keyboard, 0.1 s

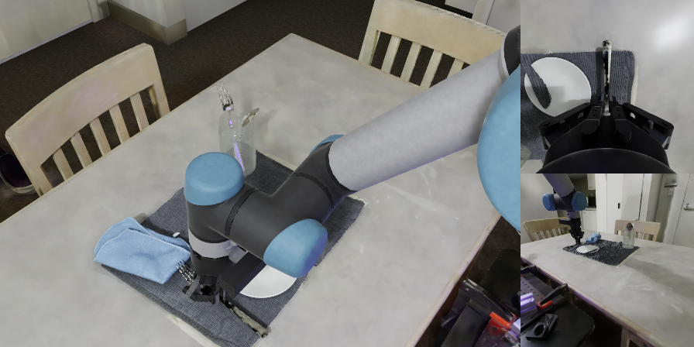R -73 764 480, -5 100 4, -63 0 -77, 7. Camera 803, 0 71 71, 100 0 0

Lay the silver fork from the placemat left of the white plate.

> x7
